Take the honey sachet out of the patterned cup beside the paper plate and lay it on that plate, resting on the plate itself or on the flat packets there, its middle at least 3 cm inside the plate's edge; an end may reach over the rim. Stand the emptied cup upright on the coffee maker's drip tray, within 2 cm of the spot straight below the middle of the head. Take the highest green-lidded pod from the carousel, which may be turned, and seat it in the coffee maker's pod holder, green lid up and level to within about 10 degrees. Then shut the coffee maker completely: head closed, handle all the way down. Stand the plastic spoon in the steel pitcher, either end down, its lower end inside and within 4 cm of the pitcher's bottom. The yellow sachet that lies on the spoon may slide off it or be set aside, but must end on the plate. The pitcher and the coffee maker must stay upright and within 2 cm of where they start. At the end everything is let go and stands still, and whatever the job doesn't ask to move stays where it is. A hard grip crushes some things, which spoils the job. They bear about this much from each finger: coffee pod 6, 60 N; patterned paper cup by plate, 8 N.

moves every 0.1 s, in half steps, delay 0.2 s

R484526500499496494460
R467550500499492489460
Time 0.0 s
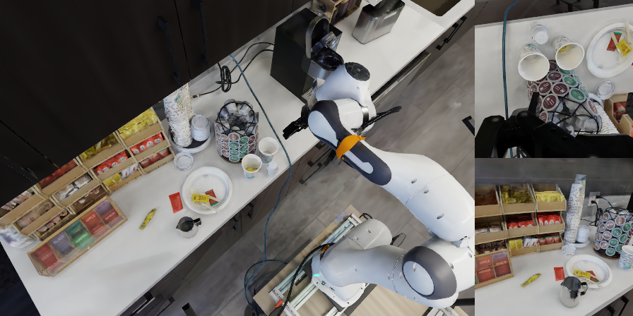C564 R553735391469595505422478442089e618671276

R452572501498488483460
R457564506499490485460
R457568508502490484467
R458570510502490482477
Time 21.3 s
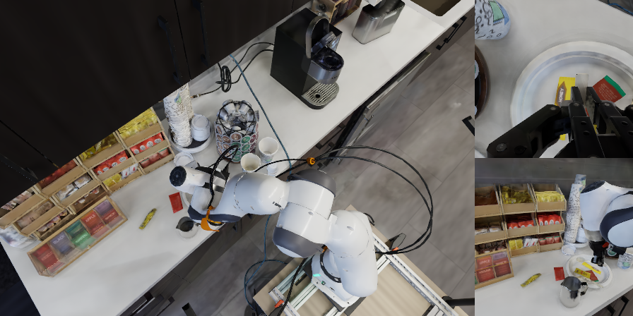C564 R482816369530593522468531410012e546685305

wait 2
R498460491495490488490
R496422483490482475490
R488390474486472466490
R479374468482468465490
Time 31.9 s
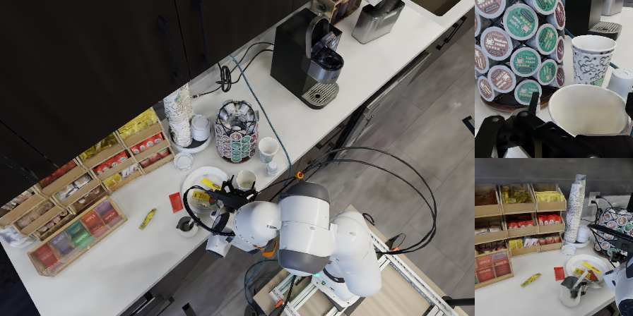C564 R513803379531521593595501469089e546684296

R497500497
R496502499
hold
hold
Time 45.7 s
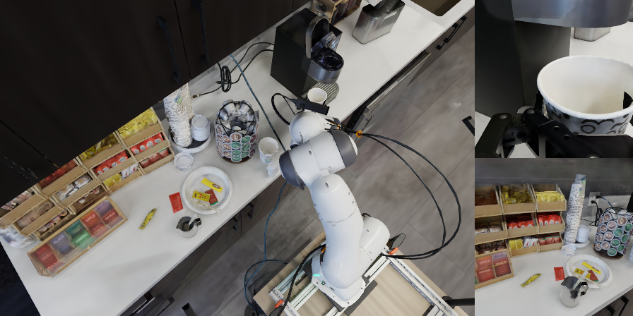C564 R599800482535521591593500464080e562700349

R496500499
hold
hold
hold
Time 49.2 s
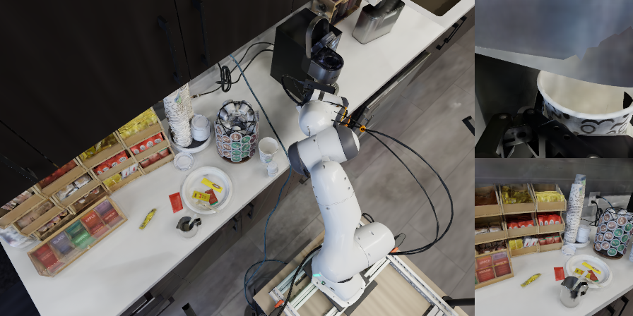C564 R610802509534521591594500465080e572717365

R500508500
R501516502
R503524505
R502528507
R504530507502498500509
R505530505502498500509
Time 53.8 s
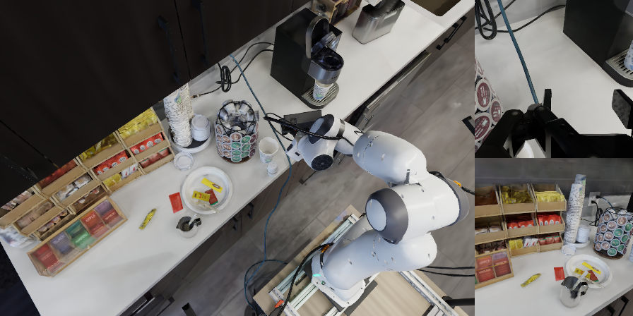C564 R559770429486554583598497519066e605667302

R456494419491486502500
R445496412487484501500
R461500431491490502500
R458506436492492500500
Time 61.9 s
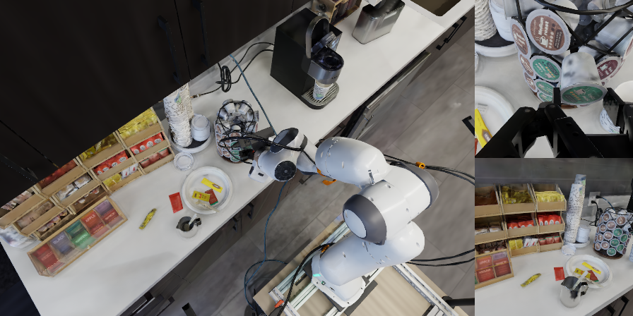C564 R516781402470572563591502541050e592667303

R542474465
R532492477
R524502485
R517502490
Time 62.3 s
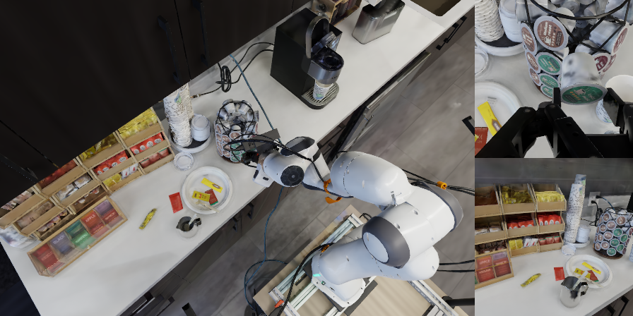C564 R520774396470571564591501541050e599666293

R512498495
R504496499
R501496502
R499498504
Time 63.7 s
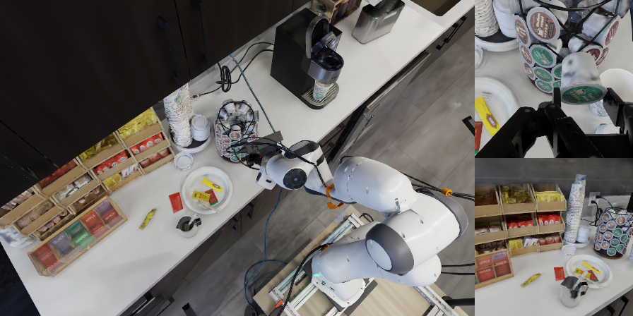C564 R522774395472571565591500541050e600666289

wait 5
R515492516496512509490
R534482529490526516490
R552474542486538523490
R567470547483542527490
R576470543483542527490
R579468538483544527490
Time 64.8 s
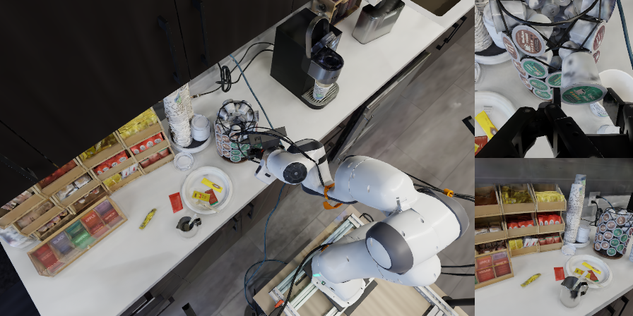C564 R526771401475572565596511525050e601666290

R577468531483542527490
R572466526483542527490
R568466523483542529490
R568466523481542528490
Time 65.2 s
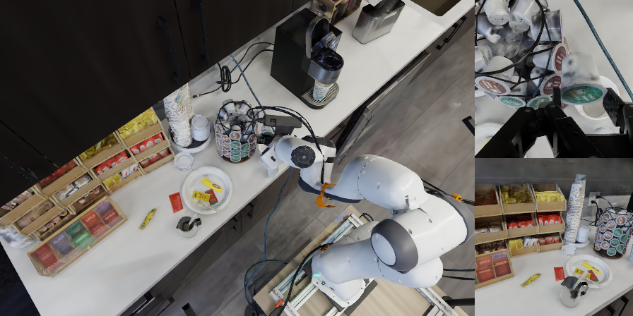C564 R537766410480574564597525501050e605667289

R566466524481542528490
R565464530483542529490
R562462534483540529490
R561462538483542529490
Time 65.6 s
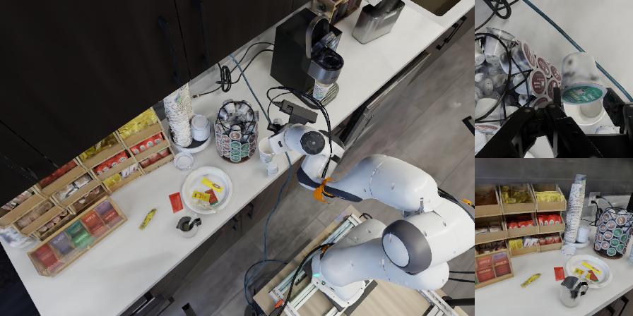C564 R546762415484578561589538476050e610668288

R560462541483542529490
R557464543485542529490
R557464545484544531490
R556468547486544532490
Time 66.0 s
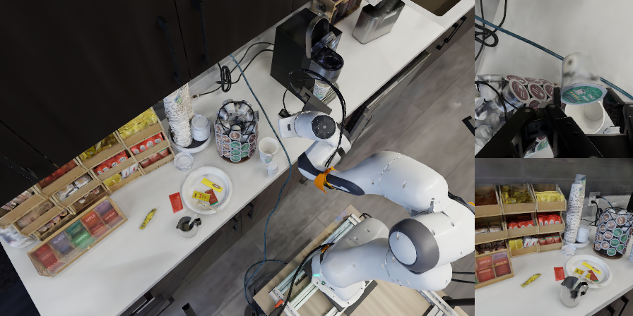C564 R556758422486580558576546454050e613668288

R554470550486544532490
R552472556486544532490
R551476560486546532490
R550476564486546532490
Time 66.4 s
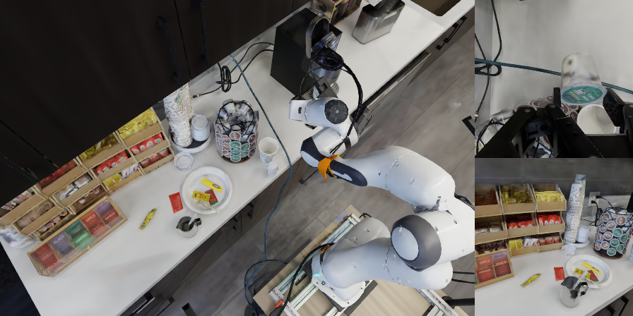C564 R564753429487582556556553436050e614668290

R550478566486546532490
R551478568488546532490
R550480572488546532490
R550480572490546533490
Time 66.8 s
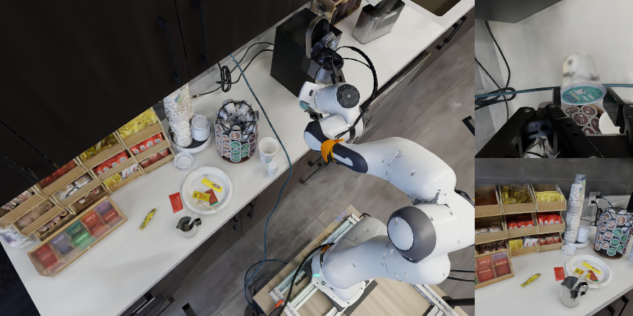C564 R572750437486583553531555422050e613668294

R550482574490546531490
R549482576490546531490
R551482578490546531490
R550482580493546529490
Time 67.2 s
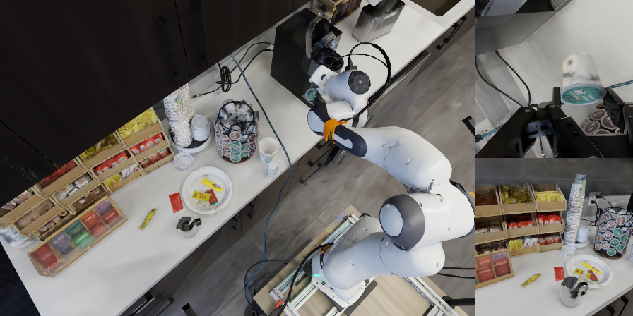C564 R579747446484584553503554416050e610668300

R552482583493548527490
R551484585495548528490
R551484587495548528490
R552486589495548528490
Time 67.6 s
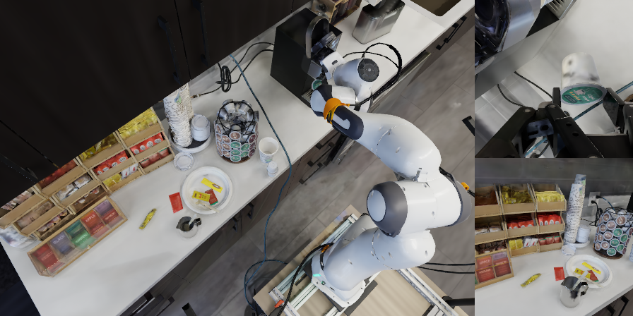C564 R585745456483583553475549416050e604668307

R552486589496548526490
R554486591498550526490
R555486594498550526490
R560486593498550526490
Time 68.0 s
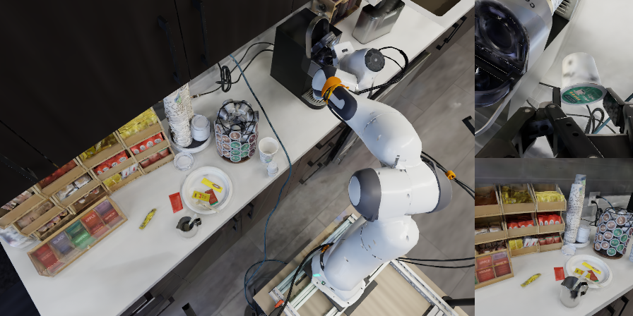C564 R590743467483582555449540424050e595670316

R565488594498550524490
R567486595498550524490
R565488594498550526490
R563488594498550526490
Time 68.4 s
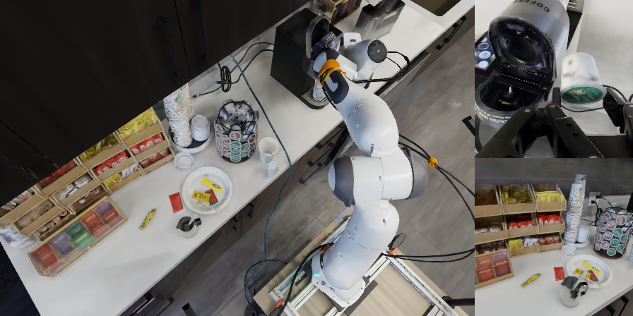C564 R595742478484580558427530439050e587674326

R563488594498550526490
R563486596498550526490
R550488572500534518490
R547492569500532516490
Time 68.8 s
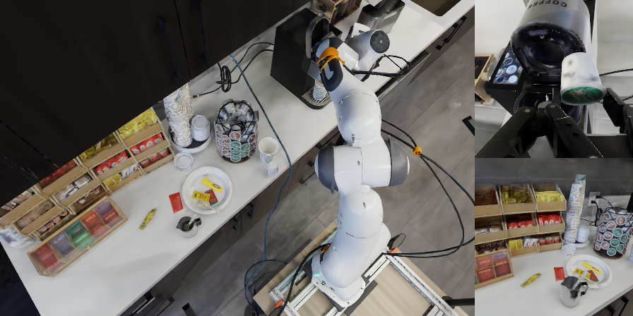C564 R602741490487579560410517459050e582680336

R544496564500532518490
R541494558500530516490
R538504548501524515490
R532510539501518511490
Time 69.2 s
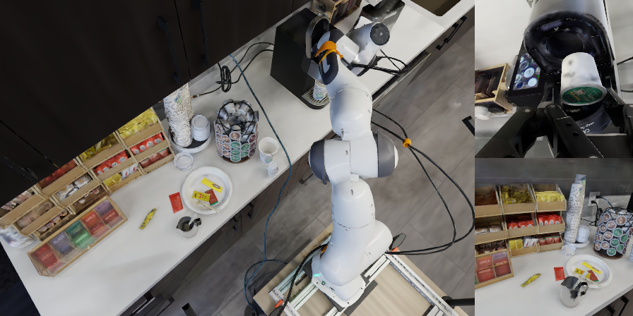C564 R605741498490579560404508473050e580686344

R526514529501514511490
R525512523502512509490
R524508520502510507490
R524506518502510507490
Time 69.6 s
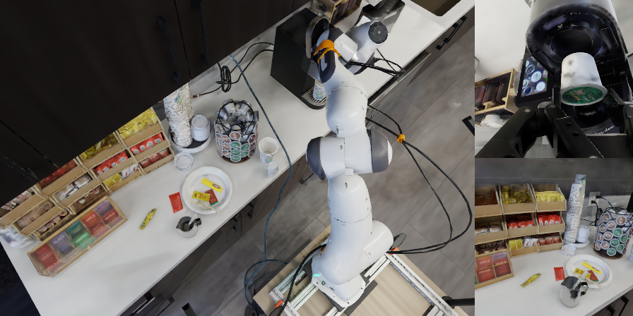C564 R606745501490579560402503480050e580690348

R524504518502510507490
R524504518503510505490
R525500514503508503490
R526494513505506503490
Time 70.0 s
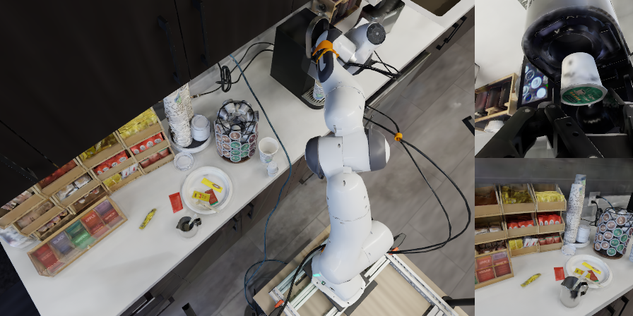C564 R606748502490580560401500484050e579691350

R526490513506504501490
R528486511506504501490
R528486511506504501490
R526486511506504501490
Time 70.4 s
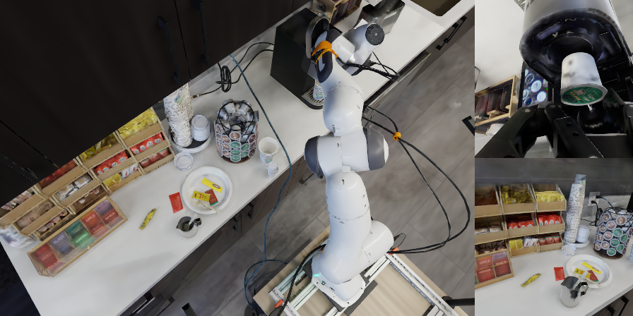C564 R606749503490580560401499485050e579692350

R524490510
R517494508
R507498506
hold
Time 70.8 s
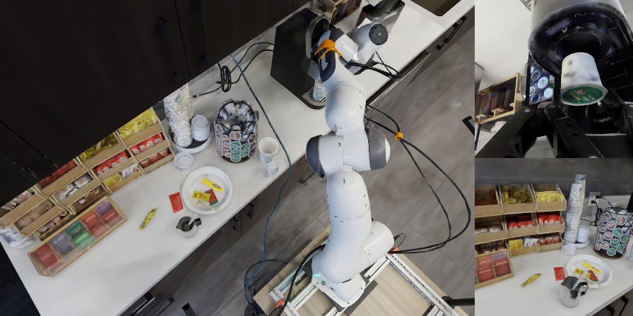C564 R609747504490579561401498487050e580692351

hold
hold
hold
hold
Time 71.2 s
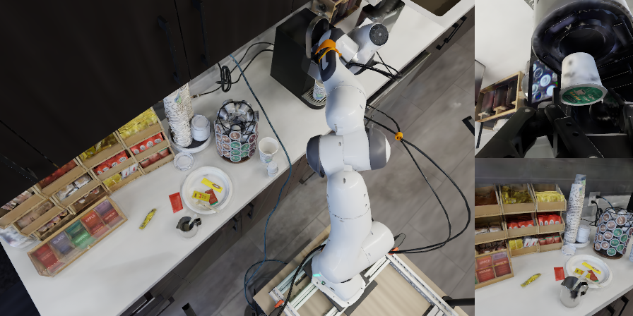C564 R609747504491578562401498487050e581692351

hold
hold
hold
hold
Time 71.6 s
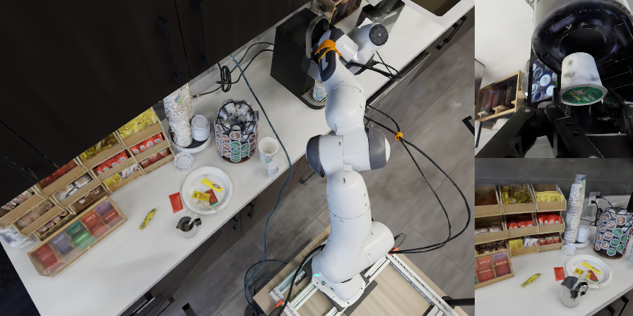C564 R609747504491578562401499487050e580692351

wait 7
R498502493
R497506489
R495508486
R494514482
R495516480
R495514480
R495514480
R496516483
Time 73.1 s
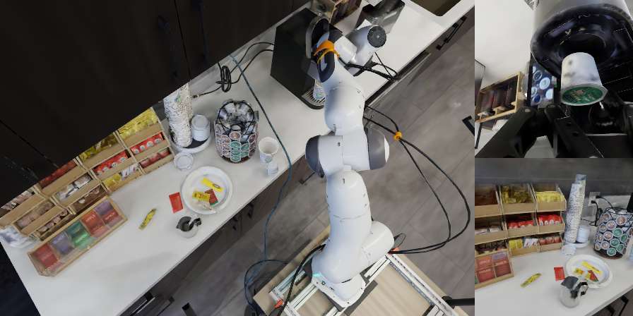C564 R609749504491578562401499487050e580692351

R496514484
R496516484
R496522484
R496526484
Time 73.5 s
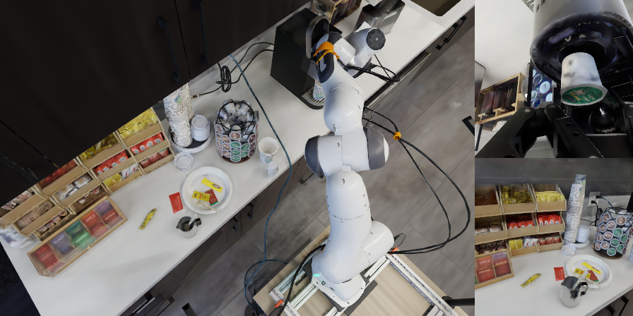C564 R609750503491578562401499487050e580692351

R496532484
R495536486
R495540486
R495542486
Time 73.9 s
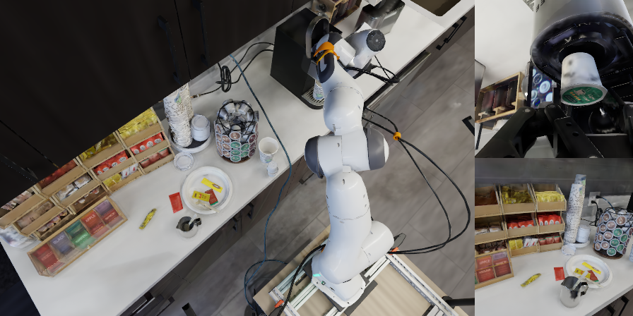C564 R609751503491577563401499487050e579692350

R496534493
R497526497
R497524497
R498524500
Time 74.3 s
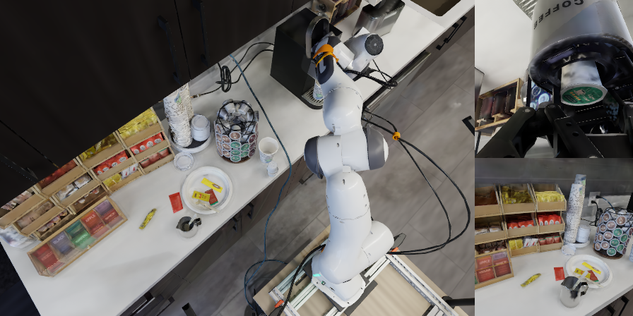C564 R608756502491578562401499487050e579692350

R498524500
R500522498
R500518498
R500514498
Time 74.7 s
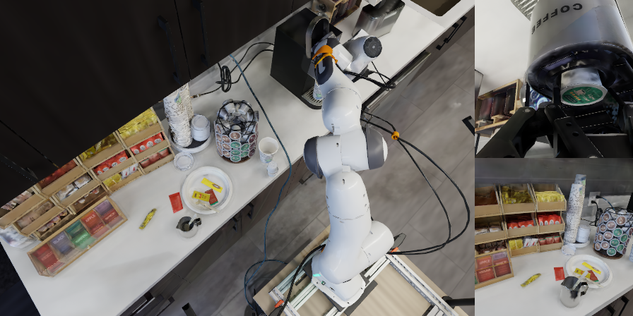C564 R608758502491578562401499487050e579693351

R500512498
R500512498
R502510499
R502506499
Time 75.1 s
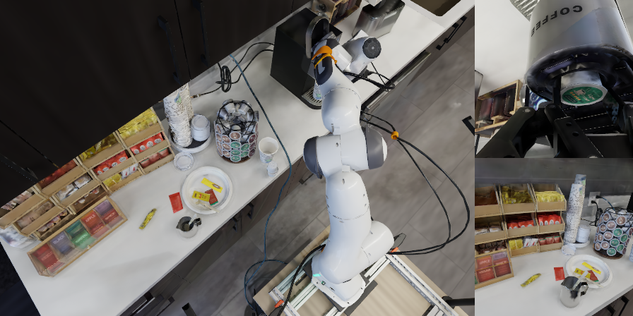C564 R608759502491578562401499487050e579693351

R503504497
hold
hold
hold
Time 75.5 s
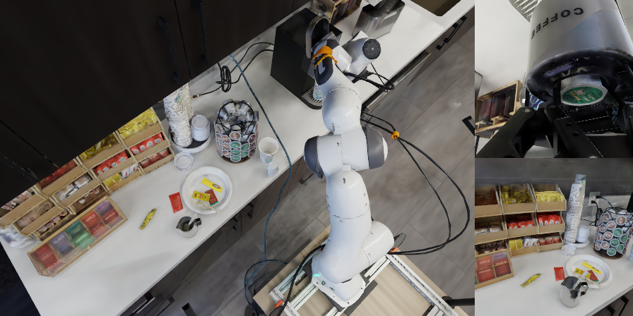C564 R608760502491578562401499487050e579693351

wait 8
R501500496500498500515
R501500496500498500515
R501500496500500500515
R499498498500500502509
R493496502
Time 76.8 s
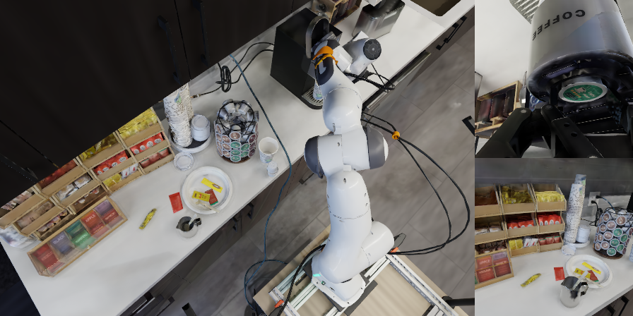C564 R609760501491578562401499486064e580693351

R491496504
R491496504
R491496504
R493496504
R495496503
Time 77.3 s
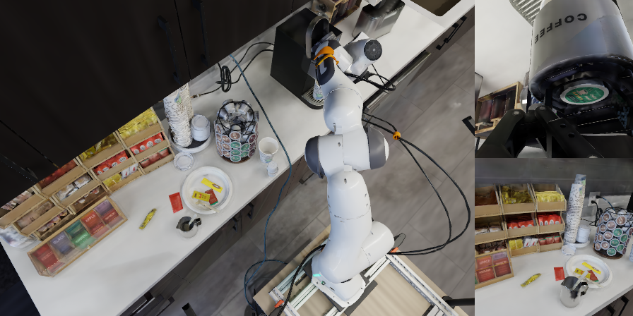C564 R609760501490578562401499486064e580692351

R497496503
R491464496499498494460
R481432487501496488460
R460424470500492473460
